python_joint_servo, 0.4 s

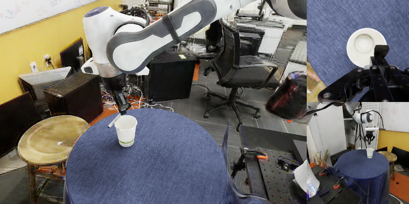R joints -15 39 15 -85 -17 115 -35, 681 -65 179, -11 -11 -99, -63 78 -1, 11. Camera 475 479 631, 14 -80 -58, -98 -20 4
arm.servo_j([-0.255, 0.680, 0.253, -1.478, -0.303, 2.002, -0.605])
arm.gripper.move(0.011)

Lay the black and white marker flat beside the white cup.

arm.servo_j([-0.273, 0.523, 0.292, -1.833, -0.162, 2.426, -0.316])
arm.gripper.move(0.000)
